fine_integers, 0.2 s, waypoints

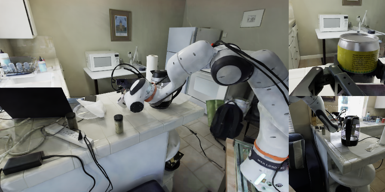R 837 -59 694, 73 -69 -2, -69 -73 -1, 56. Camera 263 686 1044, 44 -80 -42, -87 -50 3
83734,-5868,69388,17996,-7252,17672,5598

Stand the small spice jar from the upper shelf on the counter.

85151,-4517,68134,18028,-6798,18018,1612
